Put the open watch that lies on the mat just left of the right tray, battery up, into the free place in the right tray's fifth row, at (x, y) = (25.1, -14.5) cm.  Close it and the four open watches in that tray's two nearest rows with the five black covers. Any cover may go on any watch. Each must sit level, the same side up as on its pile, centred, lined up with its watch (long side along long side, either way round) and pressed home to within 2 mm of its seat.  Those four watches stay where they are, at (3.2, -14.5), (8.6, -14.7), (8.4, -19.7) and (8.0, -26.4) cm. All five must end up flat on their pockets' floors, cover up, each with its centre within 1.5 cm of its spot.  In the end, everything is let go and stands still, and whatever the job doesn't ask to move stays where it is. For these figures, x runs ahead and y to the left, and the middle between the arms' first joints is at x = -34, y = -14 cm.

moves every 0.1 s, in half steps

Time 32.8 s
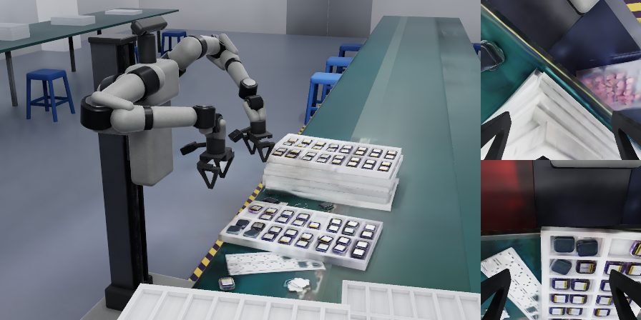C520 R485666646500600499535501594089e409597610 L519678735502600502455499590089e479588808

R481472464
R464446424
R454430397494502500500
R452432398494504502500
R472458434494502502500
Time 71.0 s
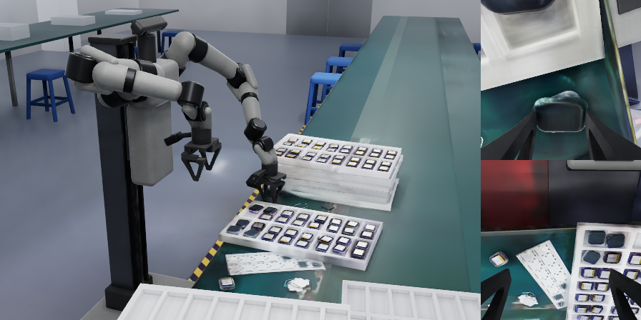C520 R476652628500600499535501594089e402572616 L528707706501600500422501562043e501611777

hold
hold
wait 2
L500468500500510500500
L499436496500520500500
L503418484499530498500
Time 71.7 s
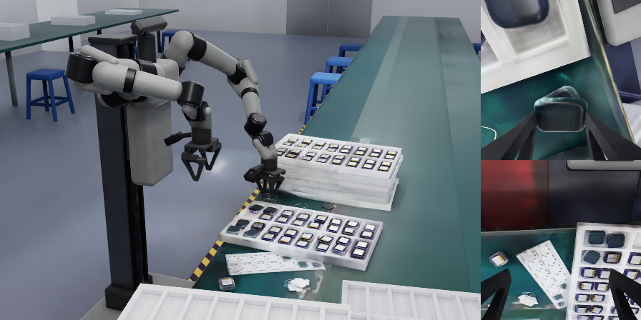C520 R476652628500600499535501594089e402572616 L528700704500600499428501569043e501607778

L504424477501534497500
L495446468502536499500
L494462460502538499500
L492476454500538500500
L496484453500538500500
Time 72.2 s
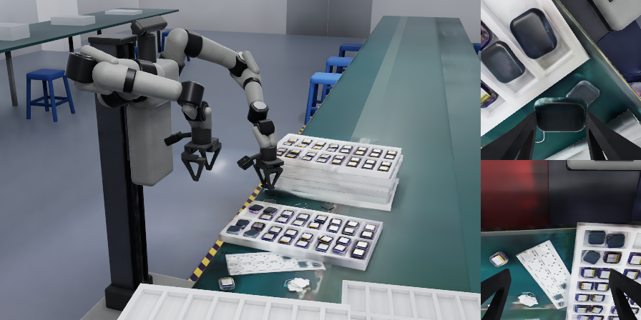C520 R476652628500600499535501594089e402572616 L526690695500600500454500589043e502600774

L497492456500538500500
L499492451499536498500
L499494449499536498500
L497494450500538500500
L497494452500538500500
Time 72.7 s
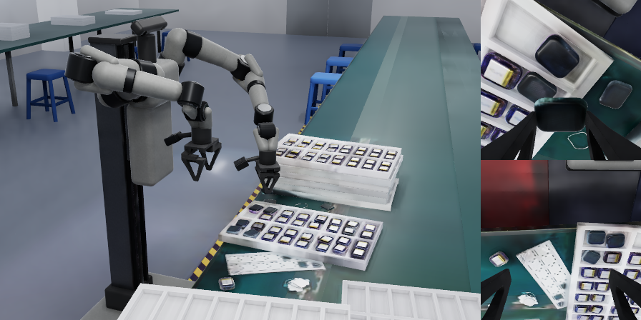C520 R476652628500600499535501594089e402572616 L524689684499600500486500599043e505602766

L497496452499538498500
L497496450499536498500
L497498450500536500500
L496498448500538500500e504522452
L496500453500536500500
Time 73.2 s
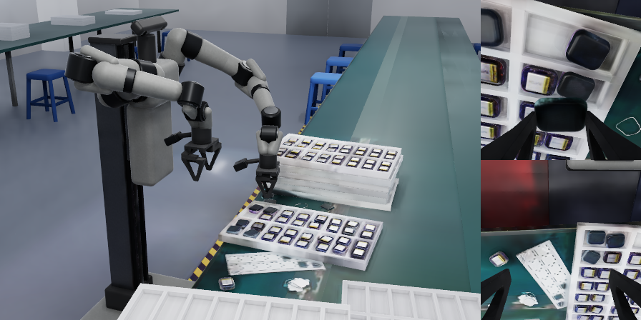C520 R476652628500600499535501594089e402572616 L524688672501600500520500598043e506604754

L492504471500522500500
L494508477500520500500
L498508477500526500500
L498508477500522500500
L493508481498512501500
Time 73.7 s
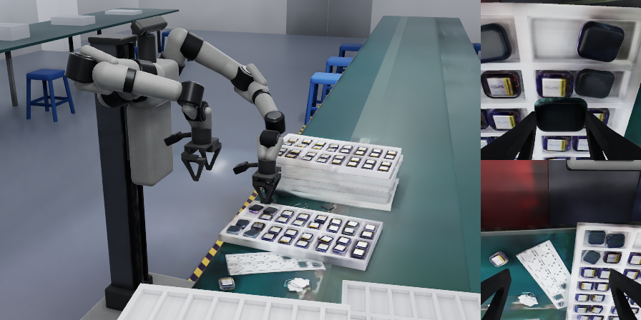C520 R476652628500600499535501594089e402572616 L524690667501600501538498592043e506607747

L496510489
L501512496
L501512497
L499510496
L498510494
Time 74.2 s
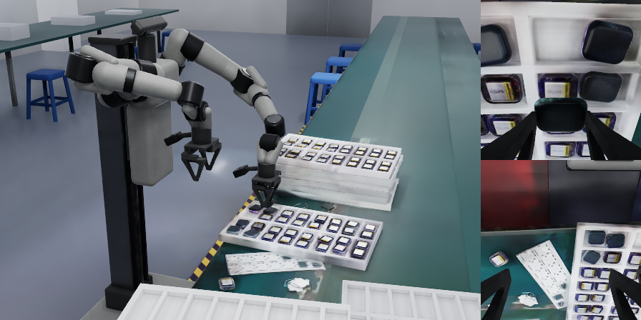C520 R476652628500600499535501594089e402572616 L524693666501600501539498592043e506609745

L499510496
L499508496
L499504496
hold
hold
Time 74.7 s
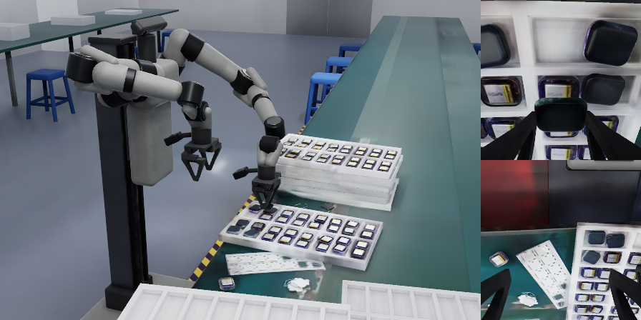C520 R476652628500600499535501594089e402572616 L523694666501600501539499592043e506610745

hold
hold
hold
L500514500
L499526498
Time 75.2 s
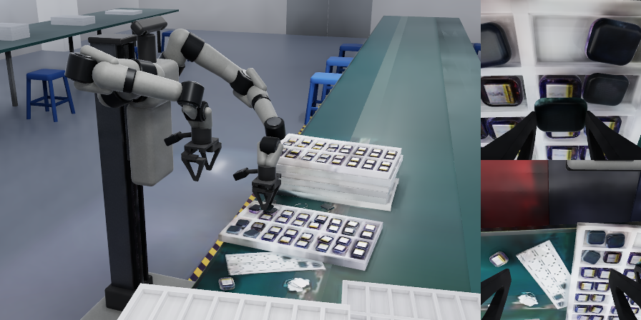C520 R476652628500600499535501594089e402572616 L524696666501600500539499592043e506610744

L496532501
L496522499
L496518499
L498516501
L496514501
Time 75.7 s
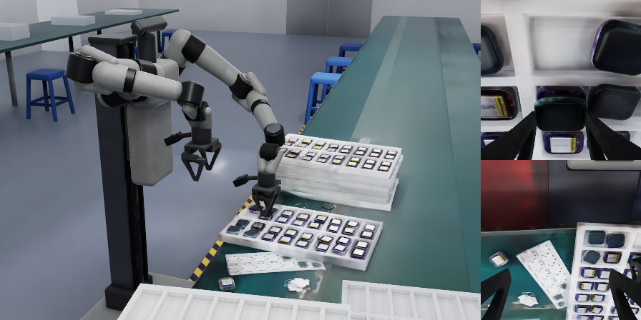C520 R476652628500600499535501594089e402572616 L524700666501600500539500592043e505613743

L496512501
L498512501
L498510501
L499510503
L497514503
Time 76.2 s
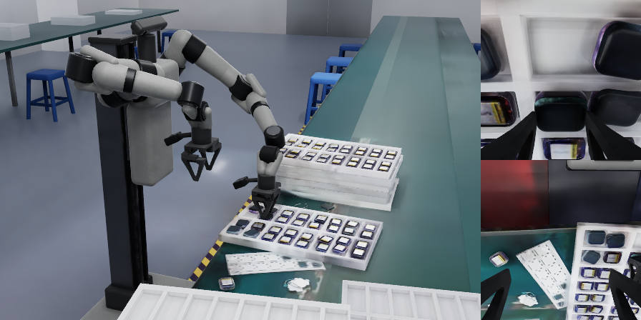C520 R476652628500600499535501594089e402572616 L523703666501600500539500592043e505614743

L497510503
L498504501
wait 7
L500500500500500500507
L500498500500500500507
L502484506500496500505
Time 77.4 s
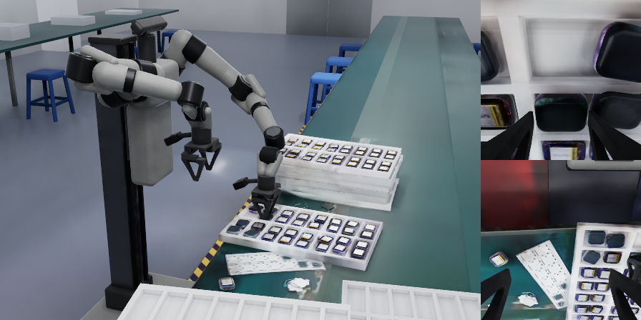C520 R476652628500600499535501594089e402572616 L523703666500600500539500592048e505614744

L502470512500494500500
L508468540502490499500
L517476570503488497500
L516492569506490498500
L514496569504490499500
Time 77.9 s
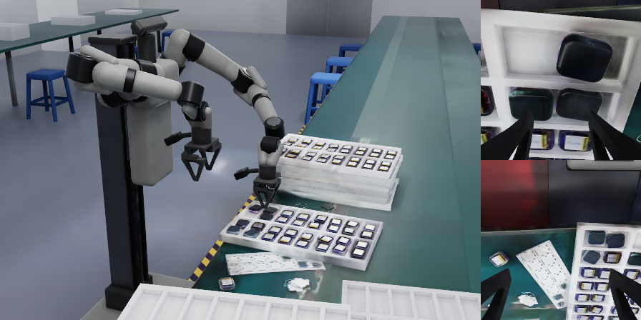C520 R476652628500600499535501594089e402572616 L524697675500600499533501594049e506610754

L508494569502490499500
L510494579502490499500
L515498558504492499500
L509500554502492499500
L503500561500492500500
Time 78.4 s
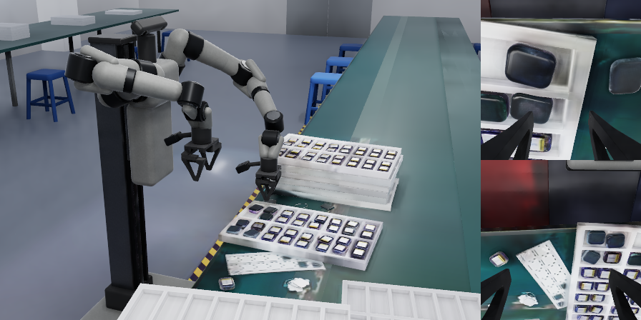C520 R476652628500600499535501594089e402572616 L526696689500600499528501596049e505605765

L509502578502490499500
L514502561502492499500
L507502544500492500500
L501504538500494500500
L500506542502494499500
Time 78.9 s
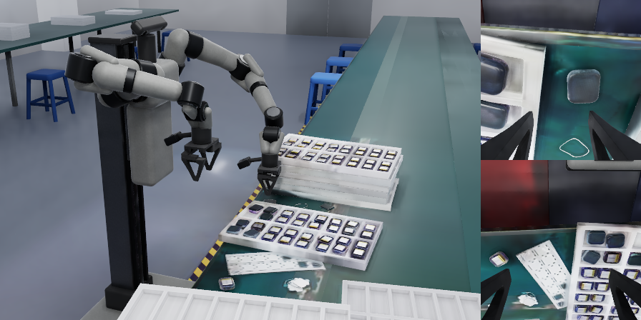C520 R476652628500600499535501594089e402572616 L527697701500600500522500598049e503602773

L505506538502492499500
L503502526
L501508515
L499514509
L498516507
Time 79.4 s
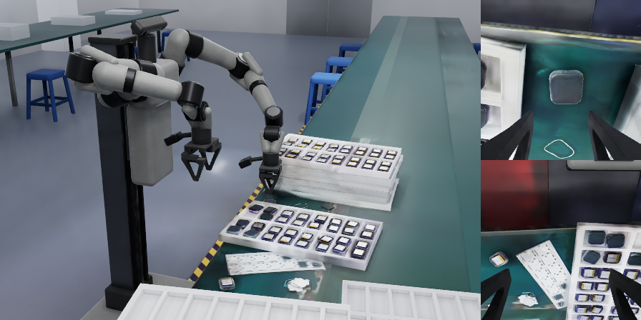C520 R476652628500600499535501594089e402572616 L529698705501600499520500598049e502601776

L496516508
L496516508
L498514505
L499514504
L497512503
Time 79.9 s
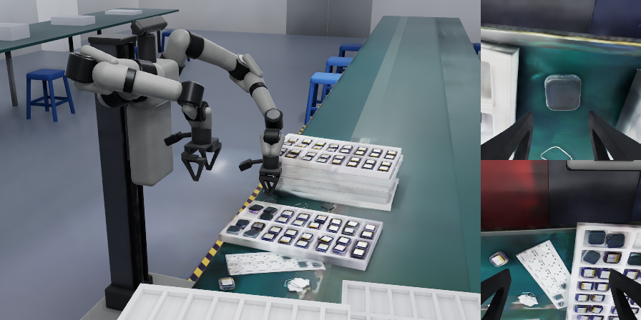C520 R476652628500600499535501594089e402572616 L529701706501600500520500598049e502603776

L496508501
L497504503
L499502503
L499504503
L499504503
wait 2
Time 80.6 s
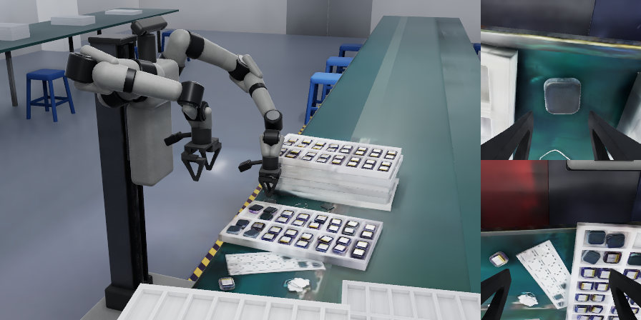C520 R476652628500600499535501594089e402572616 L528701706501600500519500598049e502603776

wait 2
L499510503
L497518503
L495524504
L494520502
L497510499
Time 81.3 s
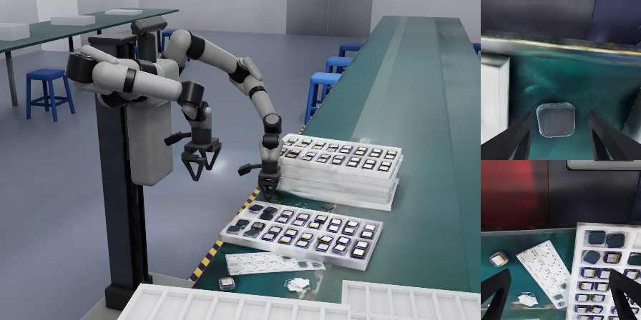C520 R476652628500600499535501594089e402572616 L528705707501600500519500598049e502605775

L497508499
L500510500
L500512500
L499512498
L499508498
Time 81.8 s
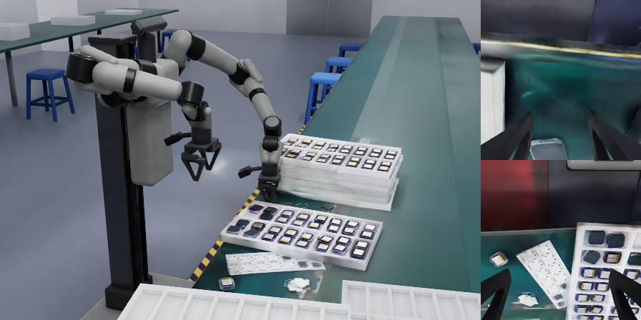C520 R476652628500600499535501594089e402572616 L528708707501600500519500598049e502606775

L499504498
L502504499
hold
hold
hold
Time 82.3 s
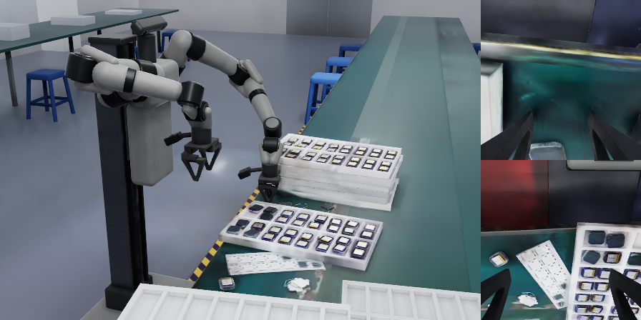C520 R476652628500600499535501594089e402572616 L528708707501600500519500598049e502607774

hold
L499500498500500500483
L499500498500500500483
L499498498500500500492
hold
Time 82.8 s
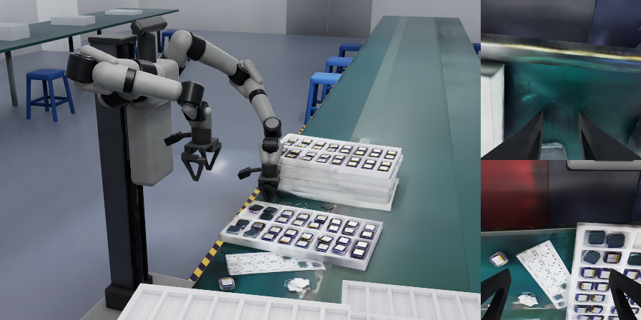C520 R476652628500600499535501594089e402572616 L528708707500600500519500598031e502607774

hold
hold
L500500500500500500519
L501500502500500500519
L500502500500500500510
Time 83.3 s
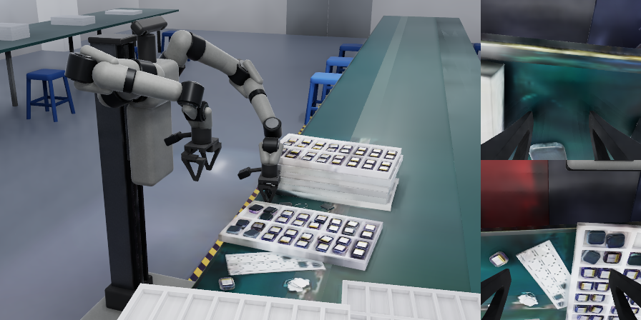C520 R476652628500600499535501594089e402572616 L528708707500600500519500598049e502607774

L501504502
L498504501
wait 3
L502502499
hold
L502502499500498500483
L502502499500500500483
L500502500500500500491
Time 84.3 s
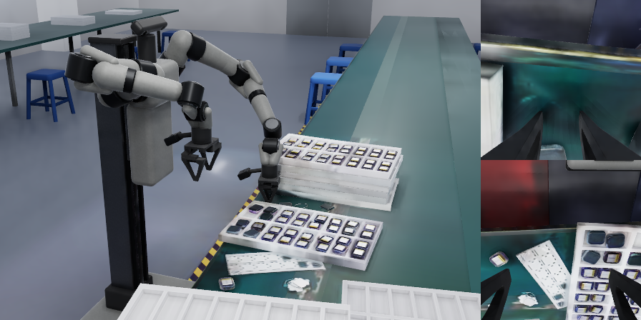C520 R476652628500600499535501594089e402572616 L528709707501600500519500598032e502607774

hold
hold
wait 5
L506482498500498500519
L509464497500498500519
L532452484500490500510
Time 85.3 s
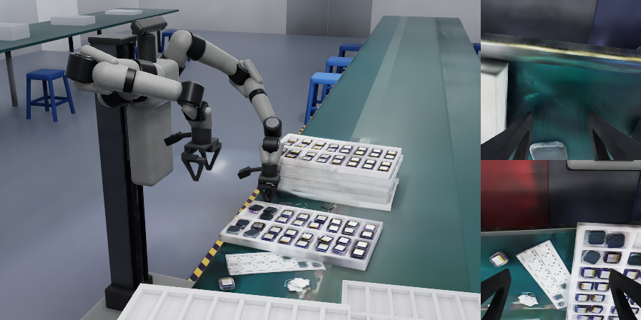C520 R476652628500600499535501594089e402572616 L528707706500600500517500599049e502607774

L561444476501484497500
L558464477501486497500
L532486482500494500500
L515500488501496504500
L510502492
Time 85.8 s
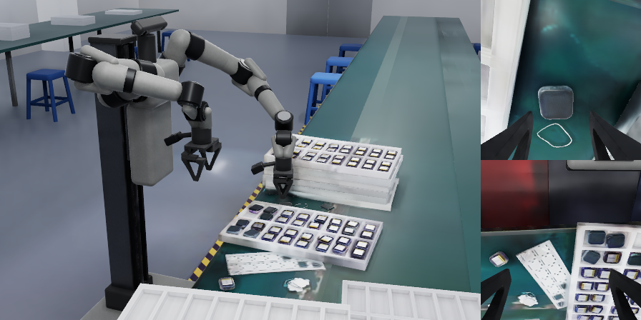C520 R476652628500600499535501594089e402572616 L540701702501600500507500600049e504606770

L510498492503496501500
L507496491
L506496494
L505500496
L504504499
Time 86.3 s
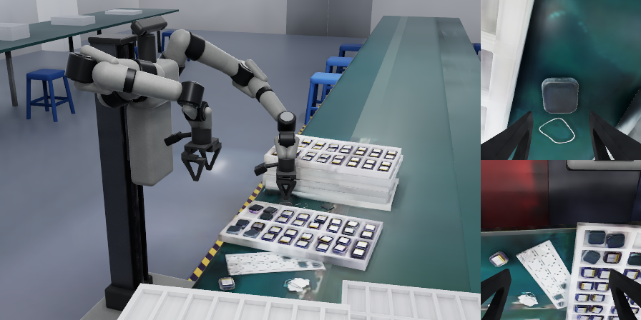C520 R476652628500600499535501594089e402572616 L542701701501600500505500600049e505607768

L499508498500500500500
L499504496
hold
L501496497
L501496497
L503496497
L503496497
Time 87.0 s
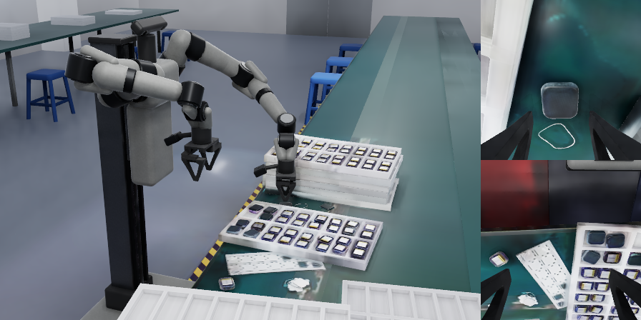C520 R476652628500600499535501594089e402572616 L541703701501600500506500600049e505608768

hold
hold
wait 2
L500510500
L501518502
L498522501
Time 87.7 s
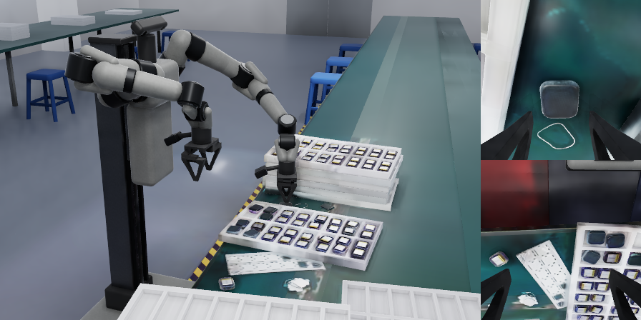C520 R476652628500600499535501594089e402572616 L542704701501600501505499600049e505608767

L496520499
L497510497
L499508496
L501510497
L499512498
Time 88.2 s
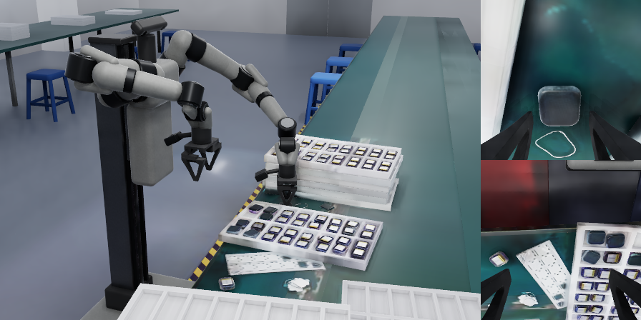C520 R476652628500600499535501594089e402572616 L543707701501600501505499600049e505610766

L495512498
L497508497
L499508496
L499504498
L497502497
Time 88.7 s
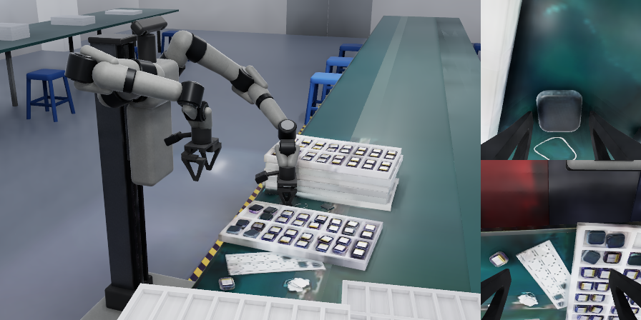C520 R476652628500600499535501594089e402572616 L543708701501600501505499600049e505611765

L495502498
L495502498
L495502498
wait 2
L498500501501500502483
L499500503501498502483
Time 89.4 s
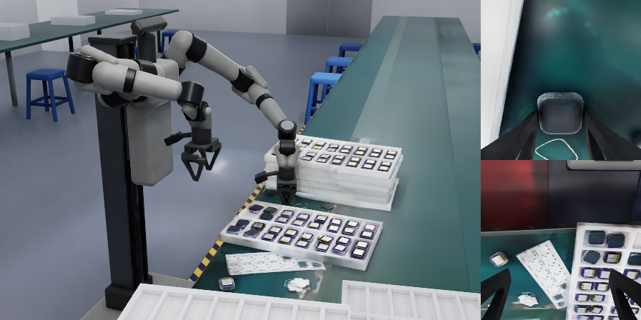C520 R476652628500600499535501594089e402572616 L542709701501600500505500600038e505611766

L500500500500498500491
hold
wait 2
L499468498500490500500
L498436494500480500500
L495420481501472497500
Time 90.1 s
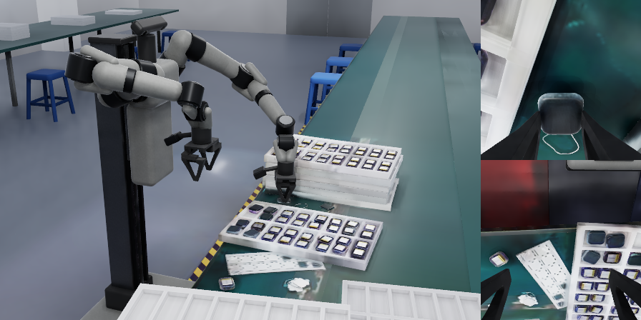C520 R476652628500600499535501594089e402572616 L541701698500600499495501600035e505609767

L491422469503464497500
L474444456502464499500
L469462450503466501500
L478480468503478501500
L469486456501478502500
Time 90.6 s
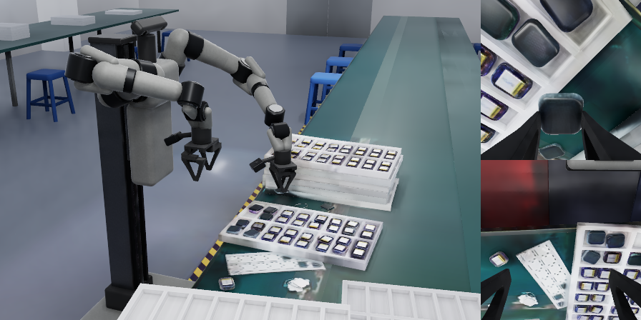C520 R476652628500600499535501594089e402572616 L538690688501600499468501595035e505604767

L466490446503468501500
L472492457500480500500
L465494451499484503500
L467498450501468502500
L459500434501462502500
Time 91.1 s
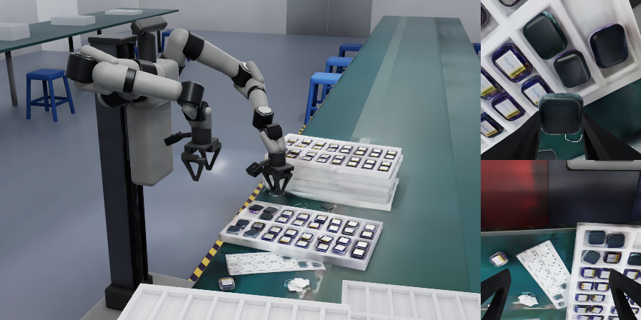C520 R476652628500600499535501594089e402572616 L533687677502600499444502583035e506607760

L451502429501466502500
L454502432501466502500
L457502435501464502500
L458504437501464504500
L461504440501470504500
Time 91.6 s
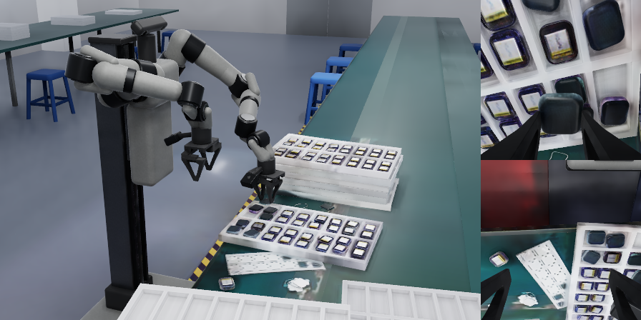C520 R476652628500600499535501594089e402572616 L523688659502600500419502558035e504614741

L469502456499478503500
L477504466498478501500
L485508469500476500500
L487508471500478500500
L488500472497486499500
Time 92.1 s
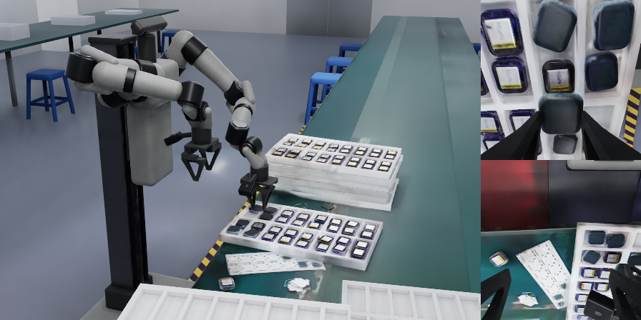C520 R476652628500600499535501594089e402572616 L517690653500600501410500543035e501617730

L496504484497494499500
L502512495
L504514501
L504510499
L502508495
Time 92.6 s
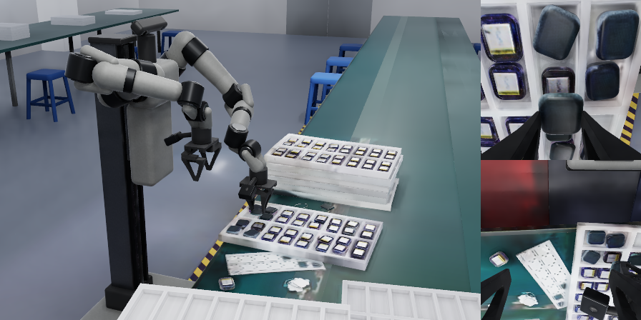C520 R476652628500600499535501594089e402572616 L517693651500600500408500539035e500620729

L504510494
L502510495
L502504495
L502500495
L502498495
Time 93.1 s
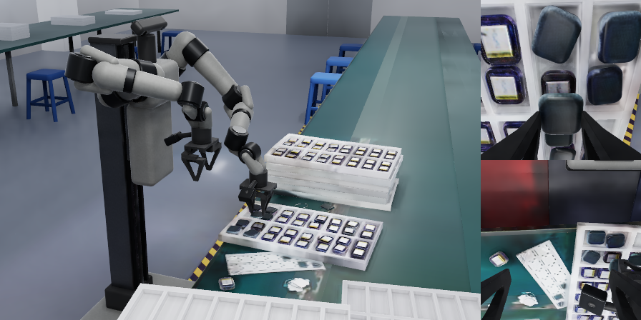C520 R476652628500600499535501594089e402572616 L517694651500600500408500539035e499621728

L503498497
L503498497
L503498497
hold
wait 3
L502516499
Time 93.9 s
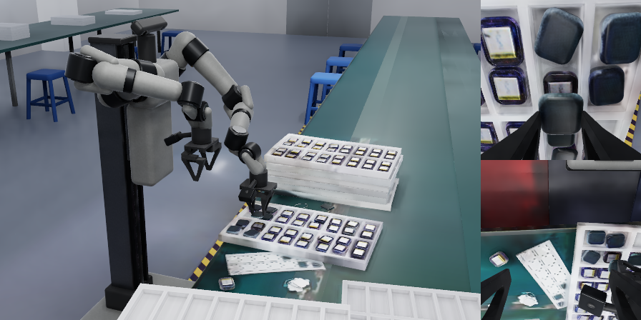C520 R476652628500600499535501594089e402572616 L517694650501600500408501540035e499621728

L501528497
L496534499
L495524498
L495518498
L497514499
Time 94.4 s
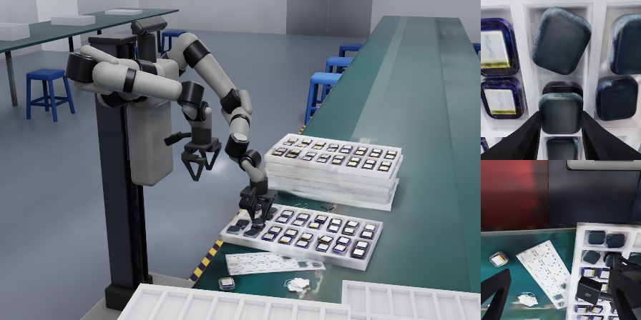C520 R476652628500600499535501594089e402572616 L517700650501600500408501540035e497624727

L497514499
L498512501
L497510499
L498508501
L496512501
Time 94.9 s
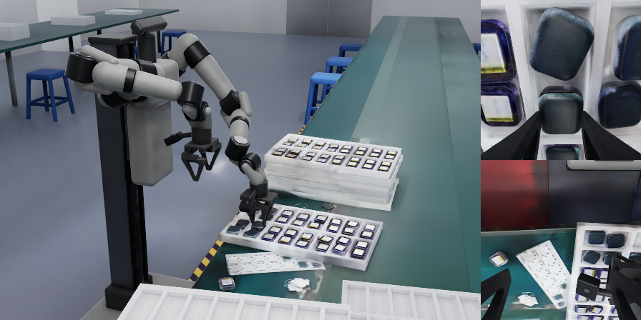C520 R476652628500600499535501594089e402572616 L517703650501600499408501540035e497625727

L497512503
L497510503
L498506501
L498506501
L498506501
